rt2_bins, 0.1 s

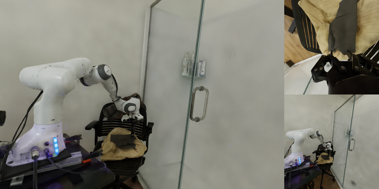R 690 140 -17, -1 0 -100, 73 68 0, 61. Camera -196 -744 518, 73 67 -12, 68 -73 7

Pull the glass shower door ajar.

0 128 128 130 128 128 128 75
